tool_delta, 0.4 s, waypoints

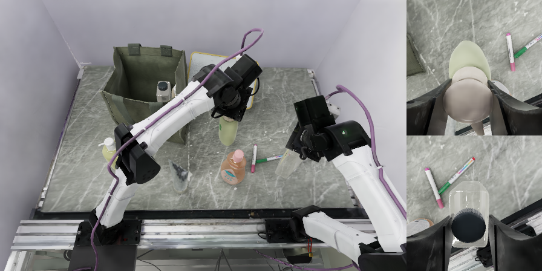R 321 638 342, 28 81 51, 88 0 -48, 44. L 109 622 455, 27 83 48, 90 -4 -44, 45. Camera 852, 3 86 51, 100 -4 0

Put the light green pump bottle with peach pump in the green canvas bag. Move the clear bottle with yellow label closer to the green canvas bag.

R508501490500501501456 L501499508502500500455
